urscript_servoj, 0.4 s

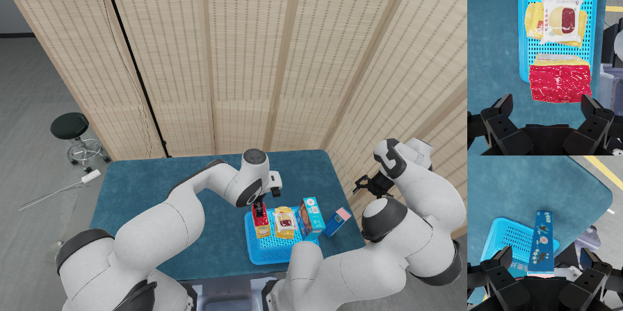R joints 81 -23 -123 -107 -11 92 -25, 335 -607 237, -26 39 -88, -83 -55 0, 85. L joints -27 -19 -22 -137 -12 124 -1, 296 -119 304, 2 -11 -99, -100 -7 -1, 85. Camera -127 -1 1154, 62 -3 -78, -3 -100 1
servoj([1.4095, -0.3995, -2.1522, -1.8599, -0.1963, 1.6031, -0.4444]) # right
rq_move(1) # right
servoj([-0.4733, -0.3244, -0.3764, -2.3836, -0.2111, 2.1711, -0.0099]) # left
rq_move(1) # left

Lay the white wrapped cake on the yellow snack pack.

rq_move(0) # right
servoj([-0.4744, -0.4289, -0.3141, -2.6346, -0.2563, 2.2784, 0.1193]) # left
rq_move(0) # left
